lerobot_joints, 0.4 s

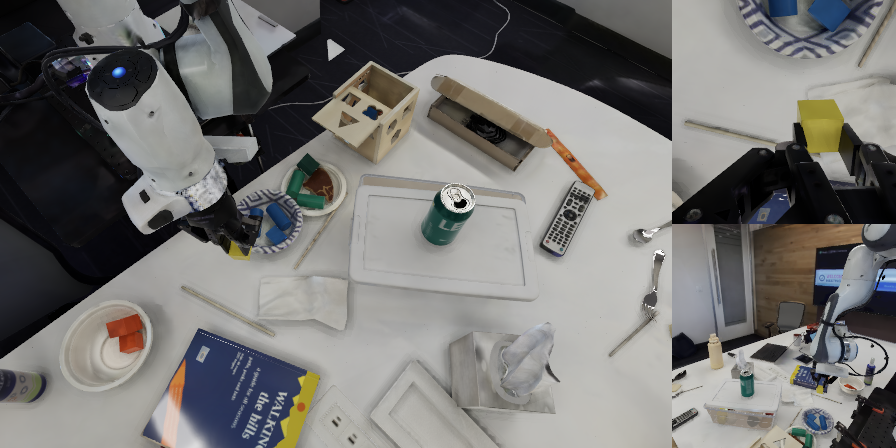R joints -22 27 11 -153 26 188 15, 399 -108 141, 13 0 -99, 81 57 11, 29. Camera 693 -178 728, -30 34 -89, 74 68 1
{"j1.pos": -22.3, "j2.pos": 27.1, "j3.pos": 11.0, "j4.pos": -153.1, "j5.pos": 26.2, "j6.pos": 188.4, "j7.pos": 14.8, "grip.pos": 34}

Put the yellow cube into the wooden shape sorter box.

{"j1.pos": 27.3, "j2.pos": 19.9, "j3.pos": -12.8, "j4.pos": -155.0, "j5.pos": 38.6, "j6.pos": 178.0, "j7.pos": 44.3, "grip.pos": 1}
